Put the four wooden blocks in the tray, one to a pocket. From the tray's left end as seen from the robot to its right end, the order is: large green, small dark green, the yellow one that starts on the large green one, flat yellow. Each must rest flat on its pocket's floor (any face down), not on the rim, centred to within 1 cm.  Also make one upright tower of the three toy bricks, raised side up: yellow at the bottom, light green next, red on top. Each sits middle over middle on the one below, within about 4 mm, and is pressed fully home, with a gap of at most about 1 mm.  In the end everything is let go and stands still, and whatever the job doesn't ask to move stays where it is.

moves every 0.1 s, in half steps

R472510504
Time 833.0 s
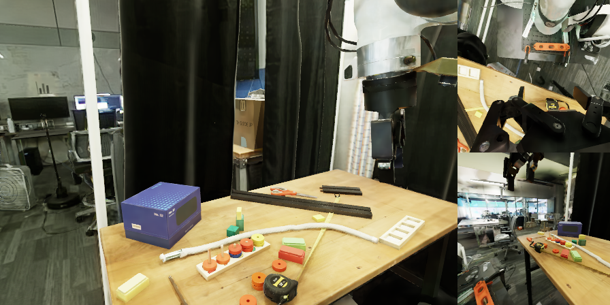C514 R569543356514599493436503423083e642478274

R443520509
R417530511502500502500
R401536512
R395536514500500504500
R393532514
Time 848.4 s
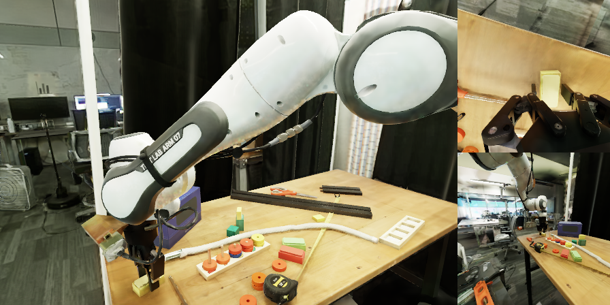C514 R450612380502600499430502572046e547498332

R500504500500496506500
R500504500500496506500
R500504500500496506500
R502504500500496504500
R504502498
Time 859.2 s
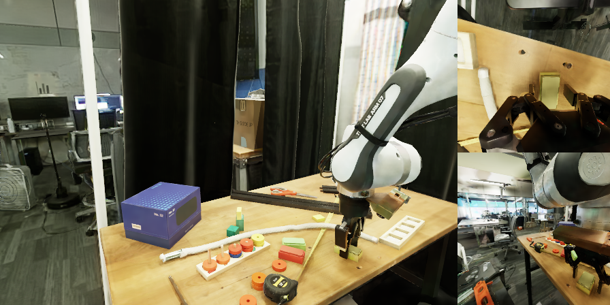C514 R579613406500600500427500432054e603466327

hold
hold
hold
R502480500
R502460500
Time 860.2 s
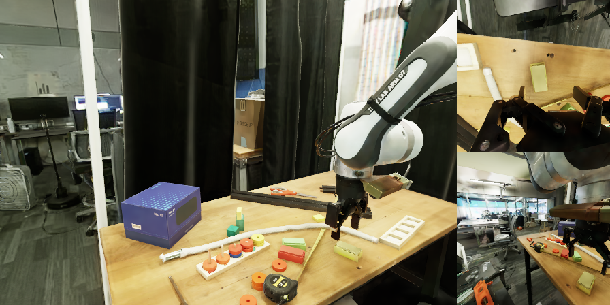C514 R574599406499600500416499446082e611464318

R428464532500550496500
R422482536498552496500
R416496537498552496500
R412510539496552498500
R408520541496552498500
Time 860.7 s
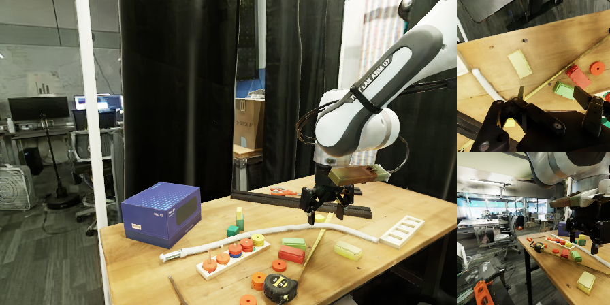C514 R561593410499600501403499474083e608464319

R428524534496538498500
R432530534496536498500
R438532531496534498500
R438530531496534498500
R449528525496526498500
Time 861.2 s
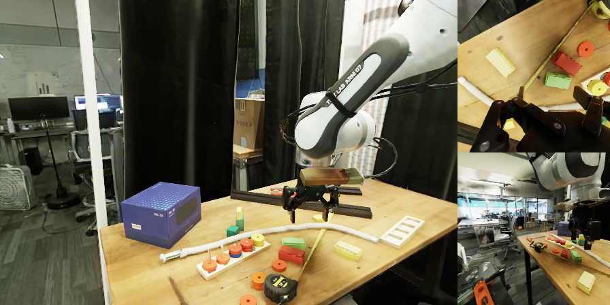C514 R552595413500600501400500494083e601466325

R455532522496522500500
R463536518496520500500
R467538516496520500500
R467538516498518500500
R467538516498518500500
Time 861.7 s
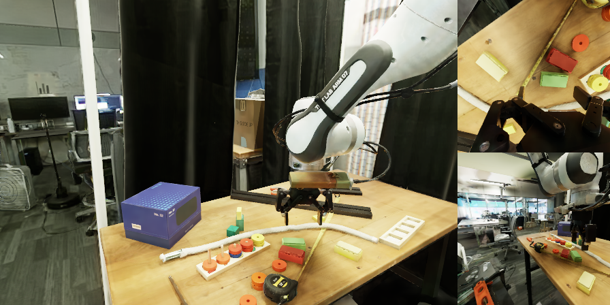C514 R549598414501600499400501504083e597467328

R465538518500518500500
R465538518500516502500
R467534518500514502500
R471530518500510502500
R475524519502508502500
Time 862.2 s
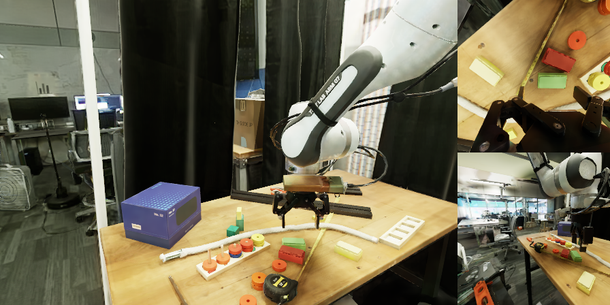C514 R547600414501600499401501510083e595468330

R477522517502506502500
R477522515
R477522513
R481520513
R487516509
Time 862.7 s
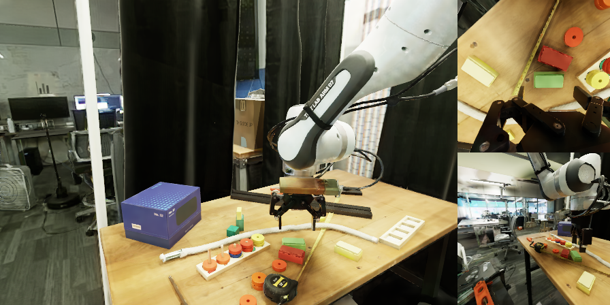C514 R545602416500600499401500512083e592469331

R494508506
R498502504
hold
R502494498
R502494496
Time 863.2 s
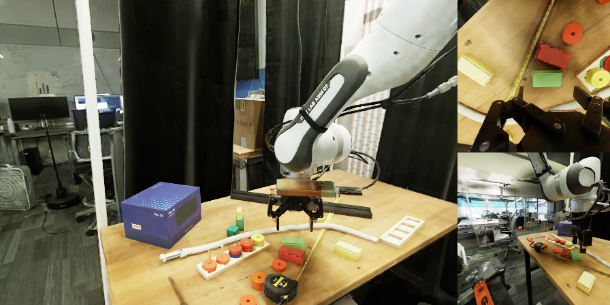C514 R544603417500600499401500513083e591470333

R502496496
R502496496
R502496496
R502496496
R502496496
R502496496
R501504488500496500491
R499514482498494500491
R501522482498494500493
R501528486500494500500
R500532492
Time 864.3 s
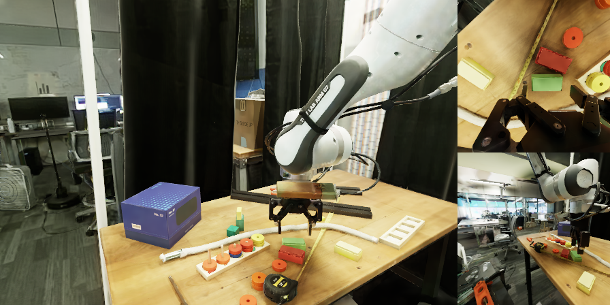C514 R544605415500600499401500512074e591470333

R500534496
R500538498
R500540502
R500540502
R502540504
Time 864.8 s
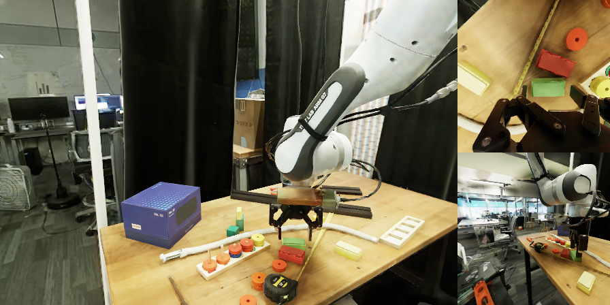C514 R544609414500600499401500513074e589470334

R502536504
R502532504500494500500
R502526504500494500493
R502520504500494500493
R500518504500494500495
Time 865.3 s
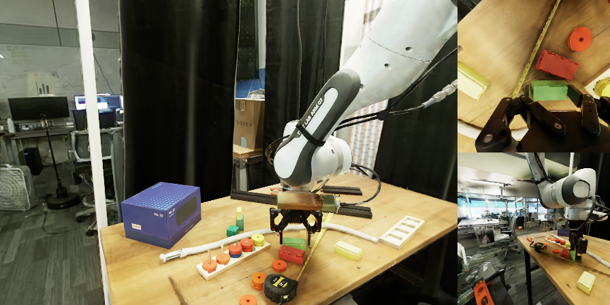C514 R544611414500600499401500512067e588471335

R500516504
R502514504
R502510504
R502506504
hold
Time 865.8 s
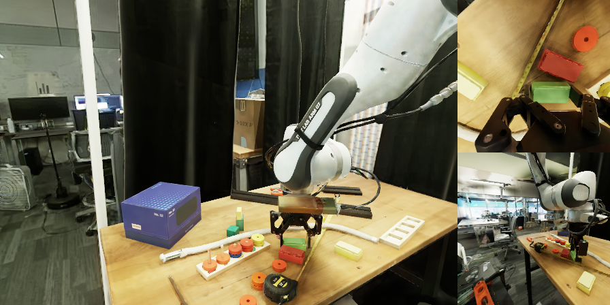C514 R544614414500600499400500510067e586472336

R498498504
R498496502
R498496502500500500460
R498496502500500500460
R500498502500500500460
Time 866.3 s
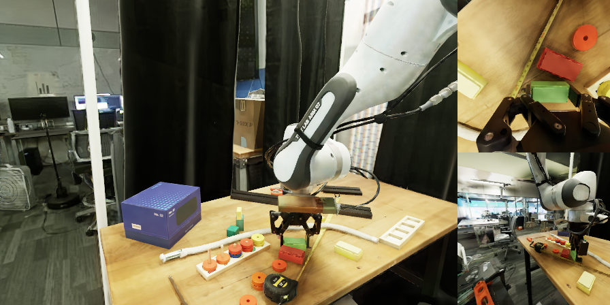C514 R544613415500600499400500510063e586472336

R500498500500500500460
R500500498500500500460
R500500498500500500460
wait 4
R500474498
R500450498
R508420496502514500490
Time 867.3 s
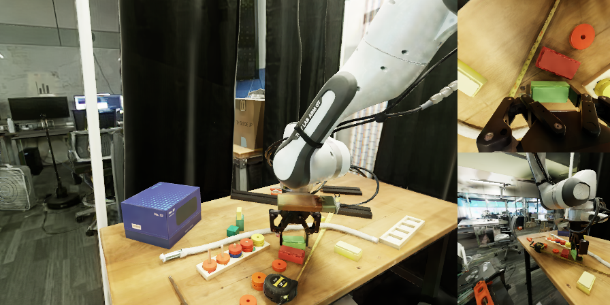C514 R543611415499600500400499510063e588471335

R516398493502526498490
R543392484504538496490
R565396476506544496490
R588422465506548496490
R603446454506548496490
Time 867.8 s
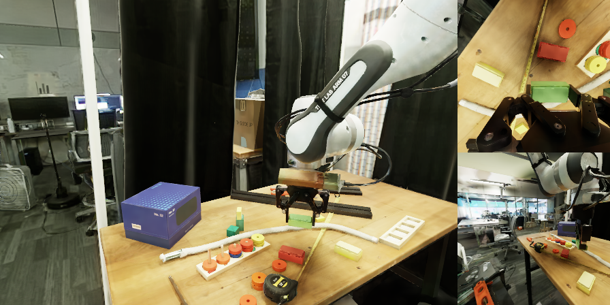C514 R549596416499600504405498531063e598466327

R587468455504538498490
R589482453506536498490
R591490455506538498490
R576494462506532498490
R580500464508534498490
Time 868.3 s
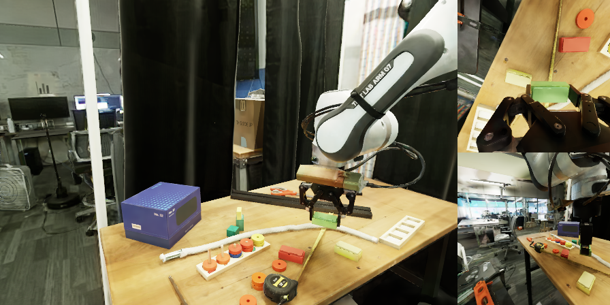C514 R564593411502600505414499551063e608464319

R580506466510538499490
R570506470510532501490
R558520471510532501490
R545528475510528501490
R537532478508528500490
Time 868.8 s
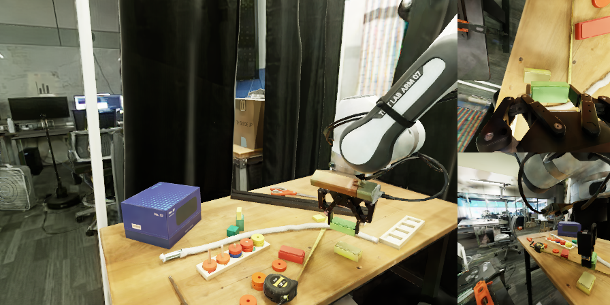C514 R575596408503600508424497565063e612464315

R531532482508524500490
R523522487506518500490
R514522493506512498490
R508522494504508498490
R504524496504504498490
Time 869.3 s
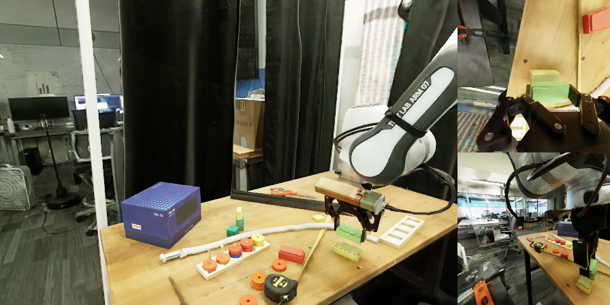C514 R578601406503599510430495571063e612464315

R502526496
R504528498
R504528498
R504524498
R504518498
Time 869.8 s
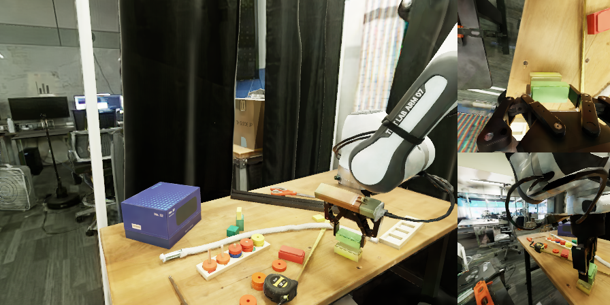C514 R578604406503599510430495571063e610464318

R504512498
R504506498
R504504498
R504504498
R502504496
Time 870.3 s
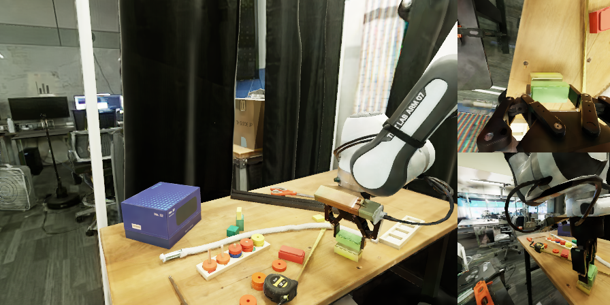C514 R578605406504599511431495572063e610464318

hold
hold
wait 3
R498504496
R496508492
R496512492
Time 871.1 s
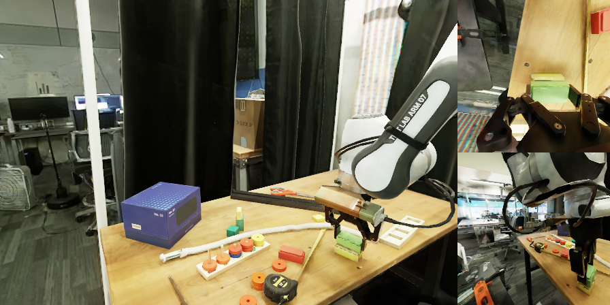C514 R578606405504599512431495572063e610464318

R496512496
R496512500
R496510504
R494508506
R494506506
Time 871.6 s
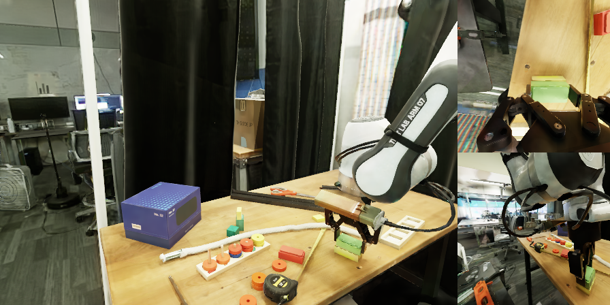C514 R578607405504599512431494572063e609464320

R494506508
R493506510
R495508512500498498490
R495508512
R497510512494498500490
R497510512490498501490
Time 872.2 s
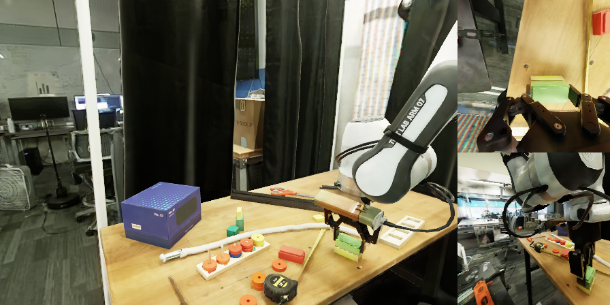C514 R578607405504599512431494572063e608464320

R497510512484498503490
R497512510480496505490
R498510508478496505490
R496510504478496505490
R496512500482496503490
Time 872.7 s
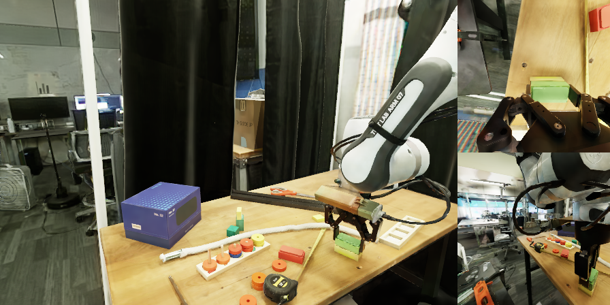C514 R578608407500600505432496573063e607465323

R494514498486498501490
R494520494484498503490
R494526492480498505490
R496526492478496505490
R497524490492496498490
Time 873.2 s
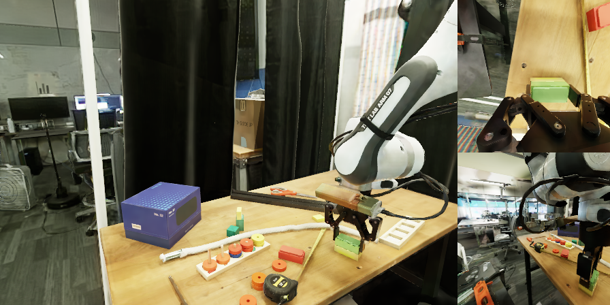C514 R578608407497600500433498574063e606465324

R497526490509496490490
R497524490504496492490
R497524488498498498490
R497524486494500502490
R497524486494500502490
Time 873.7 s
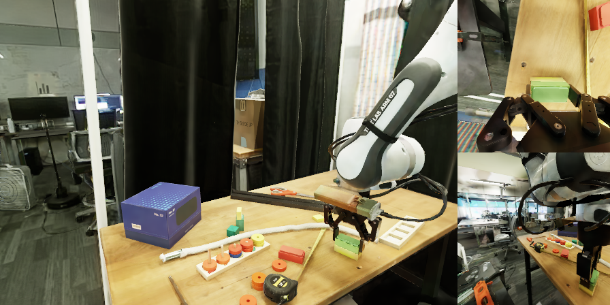C514 R578609407500600502432498573063e606465324

R495524486494498500490
R495524486494498500490
R495524486494498500490
R495524486494498500490
R495524486494498500490
R495524486494498500490
R495524486494498500490
R495524486494498500490
R495524486494498500490
R495524486494498500490
R495524486494498500490
R497512490494498500490
R498500492494498500490
R498500492494498500521
R498500492494498500521
R498500492494498500521
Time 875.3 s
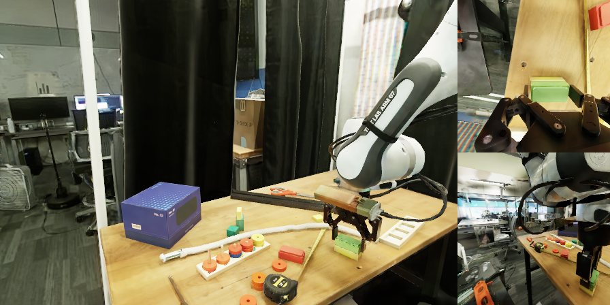C514 R579609407500600502432498574073e606465324

R498500492494498500514
R496500494494498500506
R494498498
R494496502
R496496504
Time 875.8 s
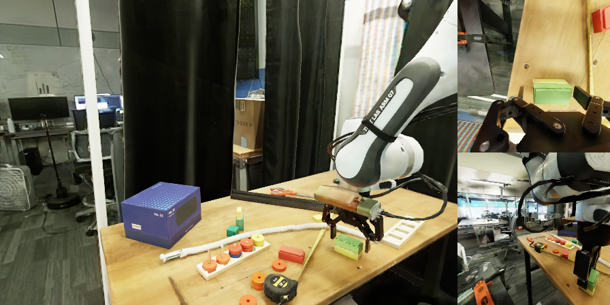C514 R579609406501600500432501573083e606465324

R498498504
hold
hold
hold
R500480500
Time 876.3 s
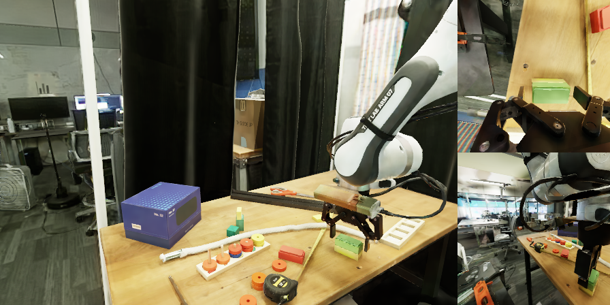C514 R578608406500600499432501573083e606465324

R500460500
R498446500502484500460
R496438498502468502460
R490438493504456502460
R486442491504450500464
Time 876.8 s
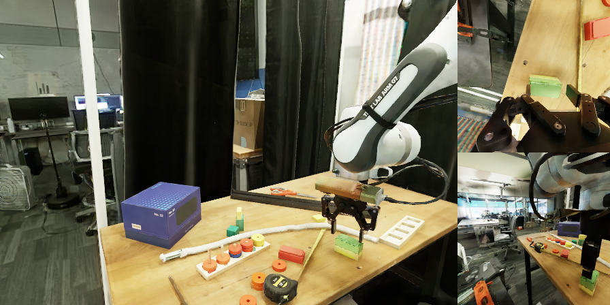C514 R577602407499600498422500563058e609464320

R480448491504446500473
R476454491504446498481
R472462492504446498490
R470468494504446498500
R468474494504444498500
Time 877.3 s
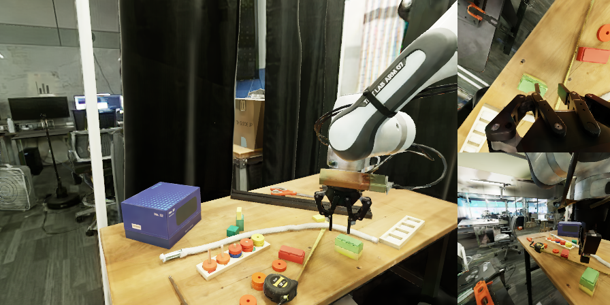C514 R571596406498600498407499537035e611464317

R466478496504444498500
R464480496502446498500
R462484496502446498500
R462486498502446498500
R460490498502446498500
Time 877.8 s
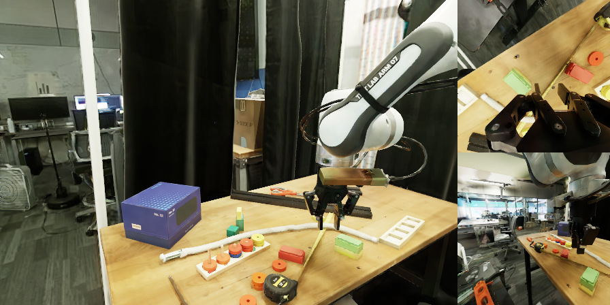C514 R562593405499600499400499499035e610464317

R460494500502448500500
R458498500502448500500
R458502502502448500500
R456504502502448498500
R456506502502448498500
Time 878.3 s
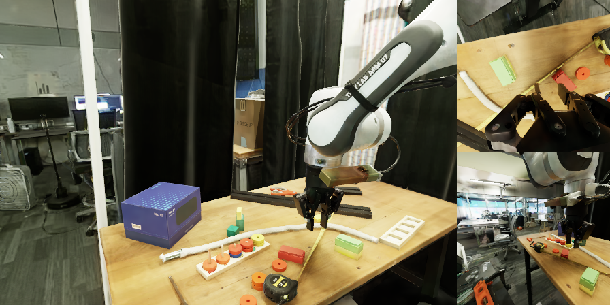C514 R555592404499600499406499465035e608464318

R454506503502448498500
R454508503502448500500
R454510503500448500500
R456514504502448500500
R456518504502448498500
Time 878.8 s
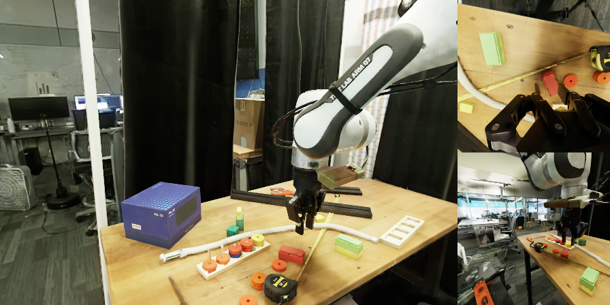C514 R547594403499600499423499436035e604465321

R468514504502462498500
R472518506502466500500
R476518507502468500500
R478518507504468500500
R482514507504478500500
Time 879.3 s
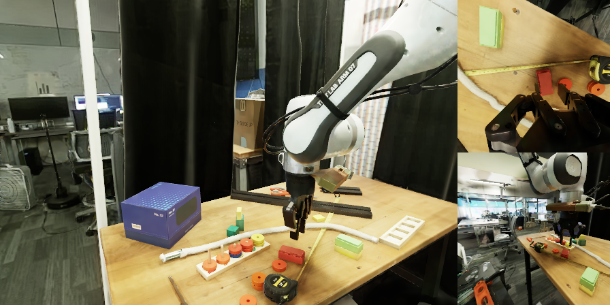C514 R542597403501600498439498421035e599465323

R484516507504480502500
R485518509504480502500
R485520509506478502500
R485522511506478502500
R485520511506480502500
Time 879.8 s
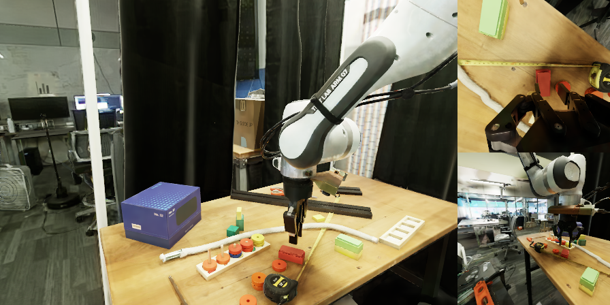C514 R541599403501600497449498414035e597466325

R487514511506488502500
R489508511506494502500
R491504512506498502500
R491502510506498504500
R491502510506500504500
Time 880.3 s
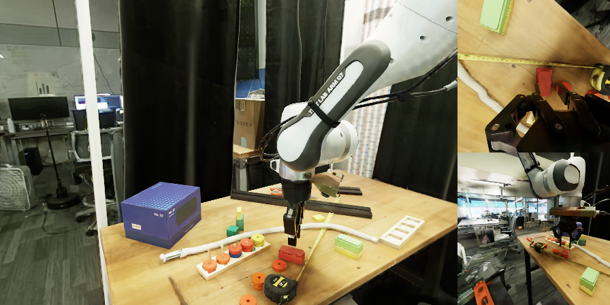C514 R540601403501600498454498411035e595467326

R494504506
R498504504
R502504500
R506502498
R506500498
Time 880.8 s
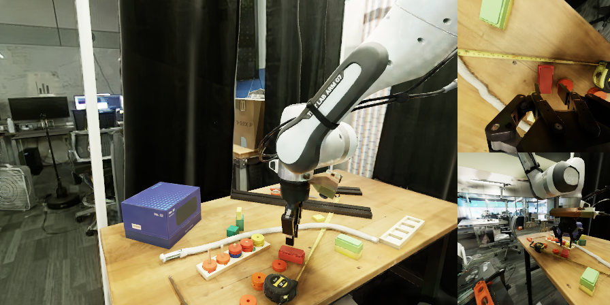C514 R539601404500600499454499411035e595467326

R504500496
R502498496
R500498496
R500498496
R500496498
R500496498
R500508498500500500507
R500520498500500500507
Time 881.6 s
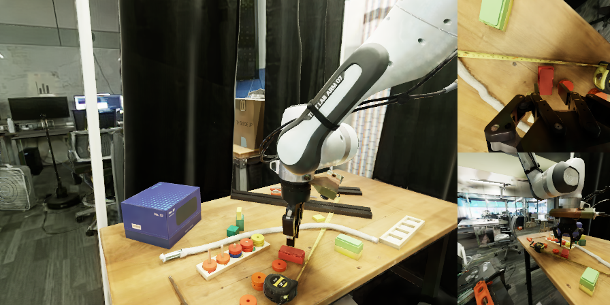C514 R540602404500600499454499411037e595467326

R500528498500500500505
R502534500
R500536504
R500536506
R500534506
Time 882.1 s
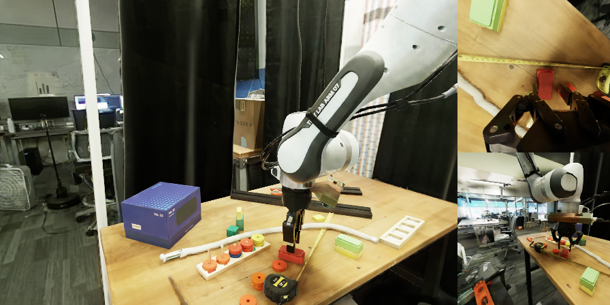C514 R540606403499600500453499412042e593467327

R500534508
R500532506
R500532508
R500528506
R500526506
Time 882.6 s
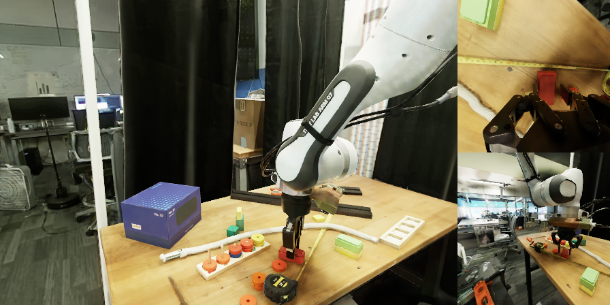C514 R540610403499600500453499412042e590469329

R500520506500496498494
R500514506500496498494
R500510506500498498495
R500508506
R500508506
R500508506
R500508506
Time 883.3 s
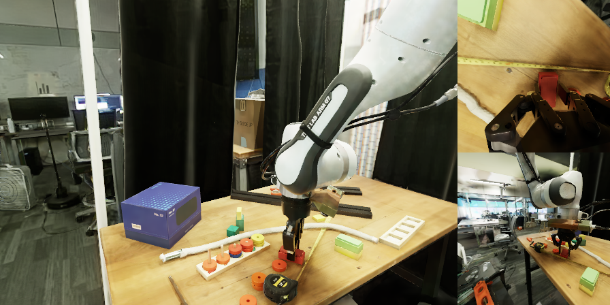C514 R540611403500600500453499412036e589469330

R498506506
R498504506
R496500506
R496498506500498500464
R498498504500500500464
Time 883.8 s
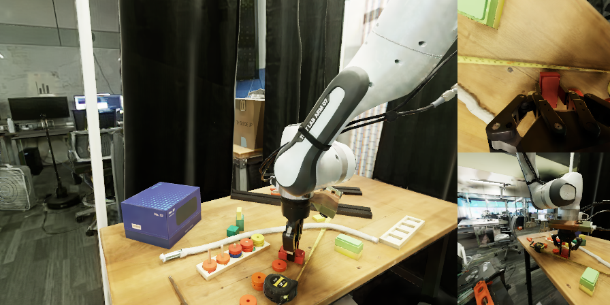C514 R540612404500600500454500411033e588470331

R498498502500500500467
R500500500498500500469
R500500498498500500469
R500500498498500500469
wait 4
R502474496
R502448498
